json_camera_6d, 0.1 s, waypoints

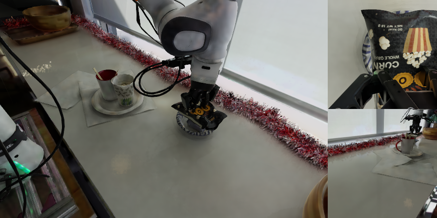R 116 7 601, -3 74 67, 87 -31 37, 45. Camera 494, 3 -74 -68
{"arm": {"position": [0.116, 0.007, 0.601], "rotation": [-0.485, -0.600, 0.637, 0.874, -0.311, 0.373], "gripper": 0.045}}

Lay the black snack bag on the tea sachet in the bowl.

{"arm": {"position": [0.119, 0.009, 0.609], "rotation": [-0.494, -0.601, 0.629, 0.869, -0.315, 0.381], "gripper": 0.005}}
